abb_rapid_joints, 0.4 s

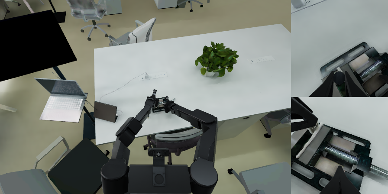R joints -69 23 108 -57 -88 -1 7, 626 -100 39, 62 46 -64, 59 -80 -1, 0. L joints 50 0 -49 49 36 15 -42, 660 -12 77, 68 -25 -69, -34 -94 0, 18. Camera -82 46 1257, 55 1 -84, 0 -100 -1
T_ROB_R: MoveAbsJ [-68.8,23.3,108.1,-57.4,-87.8,-1.3,7.0], vmax, fine, tool0;
T_ROB_R: g_MoveTo 0.0;
T_ROB_L: MoveAbsJ [50.0,0.2,-48.6,49.3,35.6,15.0,-41.6], vmax, fine, tool0;
T_ROB_L: g_MoveTo 17.8;

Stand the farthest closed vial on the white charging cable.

T_ROB_R: MoveAbsJ [-67.3,23.4,109.1,-57.7,-87.9,-1.3,7.9], vmax, fine, tool0;
T_ROB_L: MoveAbsJ [50.8,-0.7,-48.1,52.6,35.7,15.3,-42.9], vmax, fine, tool0;
T_ROB_L: g_MoveTo 11.0;
